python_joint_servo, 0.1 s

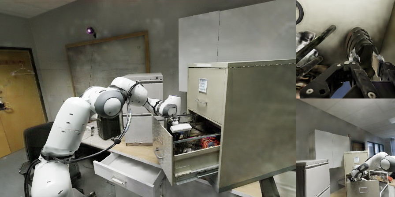R joints -24 27 7 -94 -2 116 -73, 621 -194 240, -7 6 -100, -83 56 9, 30. Camera -173 -562 784, 81 54 -23, 55 -84 -5
arm.servo_j([-0.414, 0.471, 0.118, -1.648, -0.027, 2.029, -1.267])
arm.gripper.move(0.030)

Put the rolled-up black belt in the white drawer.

arm.servo_j([-0.415, 0.440, 0.120, -1.611, -0.023, 1.962, -1.268])
arm.gripper.move(0.000)
